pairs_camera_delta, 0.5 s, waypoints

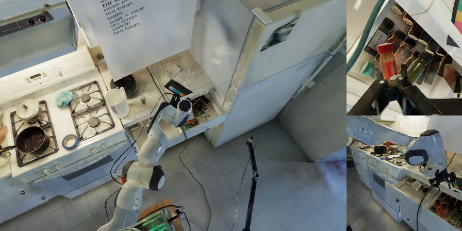R 84 -53 1586, 6 0 100, 41 -91 -2, 56. Camera 1436, 0 -46 -89

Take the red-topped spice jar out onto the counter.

position x=+15 y=+73 z=+121 rotation rx=+1.2 ry=+1.2 rz=-3.6
